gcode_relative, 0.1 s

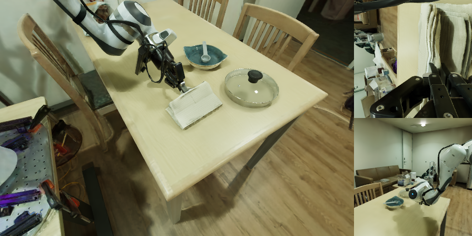R 620 -34 58, 15 -85 -50, -10 49 -87, 9. Camera 365 -423 486, 31 53 -79, 87 -50 0

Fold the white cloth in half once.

G91 G1 X0.0 Y0.0 Z0.0 A0.0 B0.0 C0.0 S0.0
